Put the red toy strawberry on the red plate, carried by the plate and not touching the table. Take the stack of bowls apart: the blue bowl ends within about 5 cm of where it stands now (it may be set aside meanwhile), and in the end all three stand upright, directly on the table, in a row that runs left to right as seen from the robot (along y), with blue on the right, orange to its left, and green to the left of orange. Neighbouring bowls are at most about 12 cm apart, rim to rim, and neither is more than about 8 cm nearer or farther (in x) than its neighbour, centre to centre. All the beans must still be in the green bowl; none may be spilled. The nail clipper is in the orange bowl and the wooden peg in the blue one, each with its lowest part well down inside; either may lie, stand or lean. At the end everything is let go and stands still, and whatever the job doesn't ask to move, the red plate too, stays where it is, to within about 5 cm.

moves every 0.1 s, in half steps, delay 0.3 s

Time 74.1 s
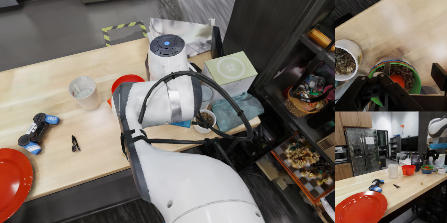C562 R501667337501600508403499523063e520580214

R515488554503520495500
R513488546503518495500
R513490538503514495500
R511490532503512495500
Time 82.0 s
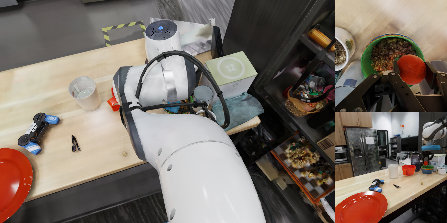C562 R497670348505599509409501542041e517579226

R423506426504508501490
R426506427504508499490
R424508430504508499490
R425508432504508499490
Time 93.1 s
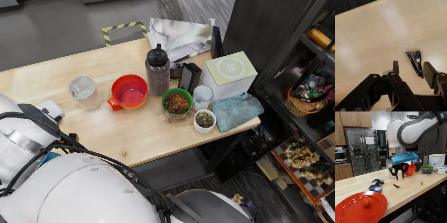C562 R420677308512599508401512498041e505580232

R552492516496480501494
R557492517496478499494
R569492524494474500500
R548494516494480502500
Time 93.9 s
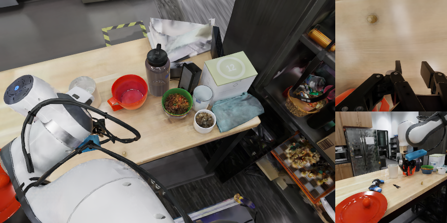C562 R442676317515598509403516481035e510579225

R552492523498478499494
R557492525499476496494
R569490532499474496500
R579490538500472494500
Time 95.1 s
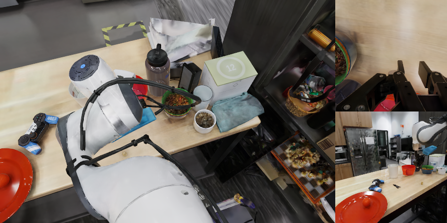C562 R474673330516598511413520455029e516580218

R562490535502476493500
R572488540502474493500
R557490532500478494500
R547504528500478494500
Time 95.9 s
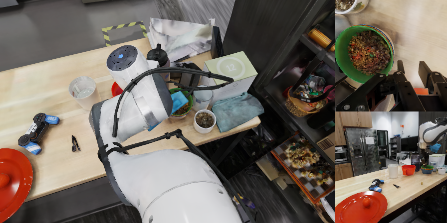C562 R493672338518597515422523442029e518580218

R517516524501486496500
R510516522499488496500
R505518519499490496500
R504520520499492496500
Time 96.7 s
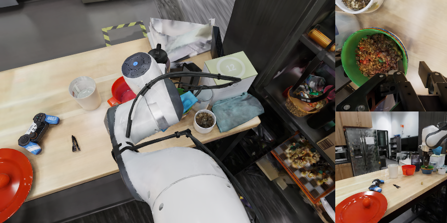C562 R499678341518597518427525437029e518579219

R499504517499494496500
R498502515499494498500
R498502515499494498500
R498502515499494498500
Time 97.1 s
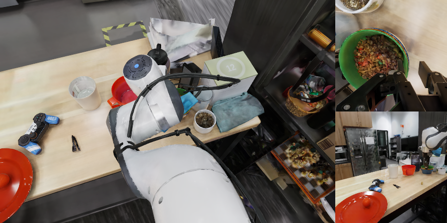C562 R499680341518597517427525437029e518579220

R497502513
R497500511
R499498511
R498496509
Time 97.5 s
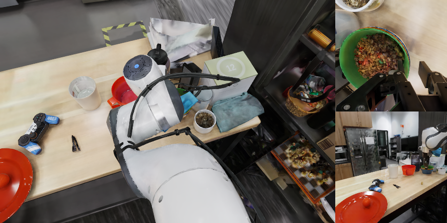C562 R499680342518597518428526435029e518579221

R499496504
hold
hold
hold
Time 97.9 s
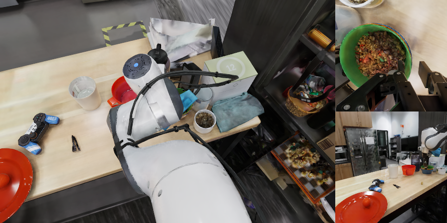C562 R499680343519597518429526435029e518579222

hold
hold
hold
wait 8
R499498498500500500471
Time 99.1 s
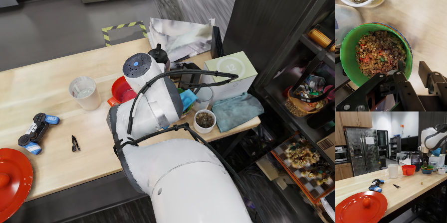C562 R499680343519597518429526435029e518579222

R499498498500500500471
R500498500500500500473
R498498501500500500484
R498498501500500500495
hold
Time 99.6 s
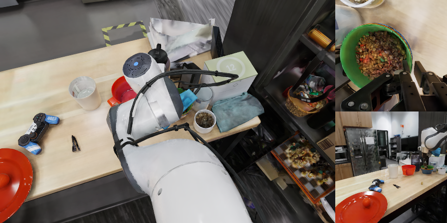C562 R499680343519597518429526435005e518579222

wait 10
R498488499
R495476497
R495462497
R495456495
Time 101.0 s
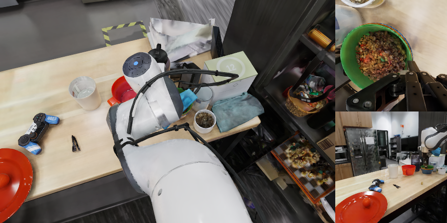C562 R499680343519597517429526435001e518579222

R492452494
R492454494
R489452491
R486452487
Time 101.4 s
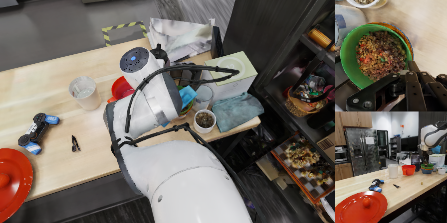C562 R499674343520596518429527435001e518579220

R476442465
R465432443
R449448429
R435468423
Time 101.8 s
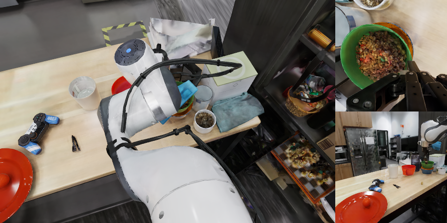C562 R498666341521596518429527435001e519580216

R429490424
R424516430
R422532437501506504498
R420540444499506504498
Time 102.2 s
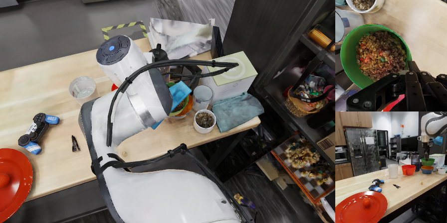C562 R490658332520596518431527433001e520582209

R443534460499506504498
R442534464499506504498
R436536466501508504498
R423542462501508504498
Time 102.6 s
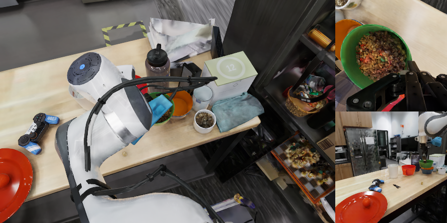C562 R478661323520596518431527433001e521583206

R438538472501506504498
R433540477499506504498
R426542481500506506498
R414546481500506506498
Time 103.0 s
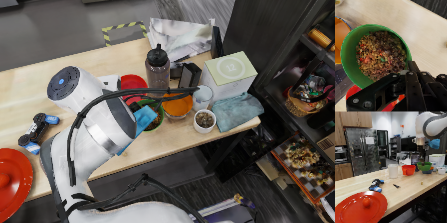C562 R470664318521596518431528433001e520583206

R428538487500506506498
R421536493500506506498
R413534500500506508498
R399538502500506508498
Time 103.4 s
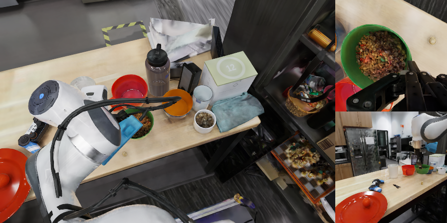C562 R461669314522596518431528433001e518582208

R418532504498506507498
R424536509498506507498
R432538515498506507498
R434538517500504506498
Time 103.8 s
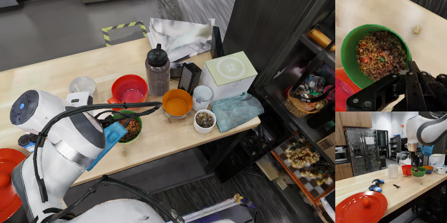C562 R450672312521596519431528433001e515581213

R440536517499504504498
R449532519
R460526520503504503498
R470524519503504503498
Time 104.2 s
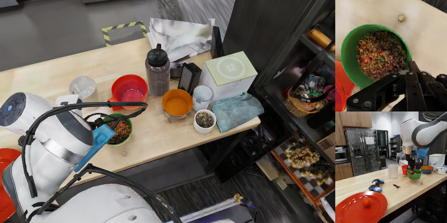C562 R443676312520597517430526433001e512580219

R478526519503506503498
R484526517505506503498
R486528516505504503498
R485530515505504503498
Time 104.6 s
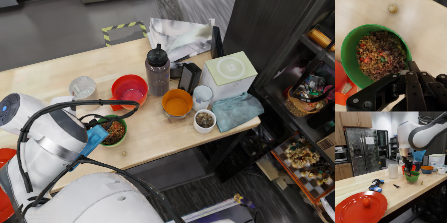C562 R439678312520597516430525433001e510579223

R487528514
R491524513
R493518512
R495514512
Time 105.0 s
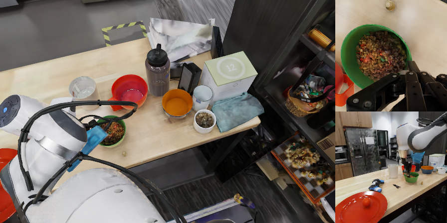C562 R437681313520597516430525433001e509579225

R495512512
R495512512
R496512509
R500512506
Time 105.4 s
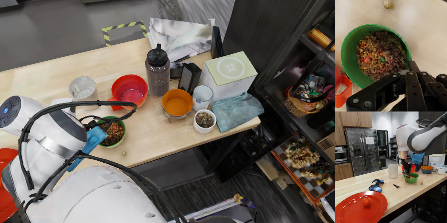C562 R437681313519597516430525433001e509579226

R501508504
R502504501
hold
hold
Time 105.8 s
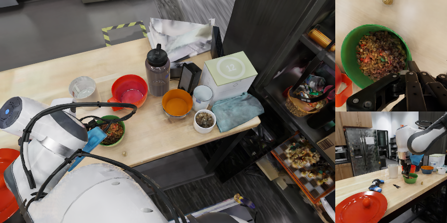C562 R436683314519597517429526435001e508579227

hold
R501498498500500500518
R502498499500500500518
R502498499500500500517
R502498499500500500506
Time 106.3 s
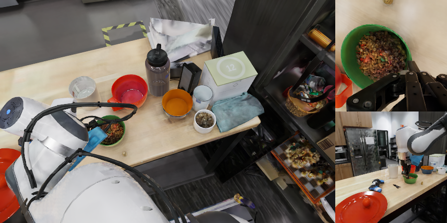C562 R436683315519597518429526435003e508579227

hold
hold
hold
hold
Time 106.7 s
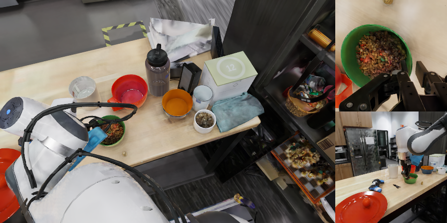C562 R436683315519597518429526435019e509579227

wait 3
R501480496
R498462492
R526454503498498499500
R551450511498496499500
R558458515496494499500
R572474519494492500500
R580490519492492500500
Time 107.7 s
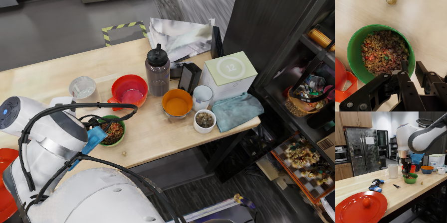C562 R439678316519596520429528436019e510579224

R584500518492492500500
R585504522492492502500
R584504524493490504500
R578504526495490505500
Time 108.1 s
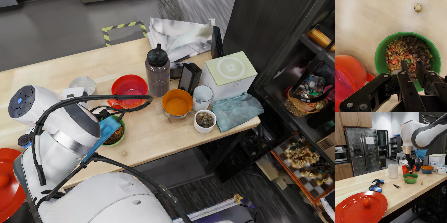C562 R451675321520596520430529434019e513580220

R578502528497490505500
R579500530497490505500
R579500530497488503500
R582498533499488502505
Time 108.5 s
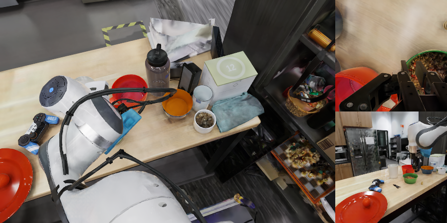C562 R464675325520596519432528432019e515580217

R583496535499488502505
R583496535501488502500
R583494537500488500500
R585492536500488500500
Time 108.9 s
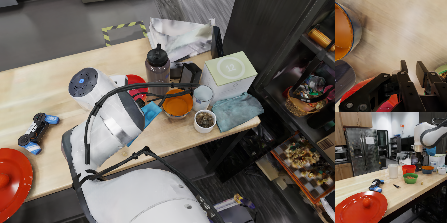C562 R476675330518597519433526430024e517580215

R583492535500488500500
R572504534500490500500
R558516529500490500500
R544524525498490501500
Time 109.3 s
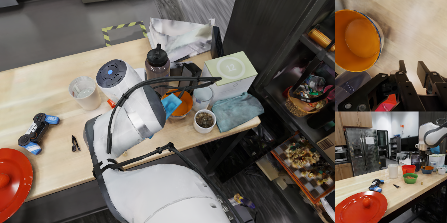C562 R489674335517597519435526428024e519580214

R533528522498490501500
R527526522498492499500
R518522520498492499500
R511522518498494499500
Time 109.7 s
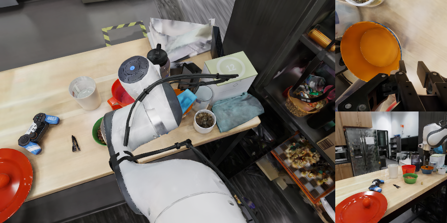C562 R498675338516597520437526427024e519580214

R507522517498494501500
R507524517
R509526516
R509526516
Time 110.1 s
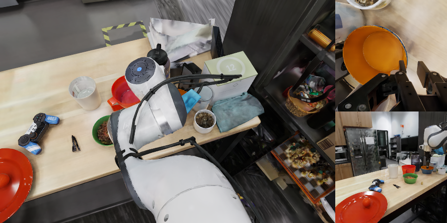C562 R500678339517597520437526426024e519580216

R506522515
R506516513
R504512513
R504508513
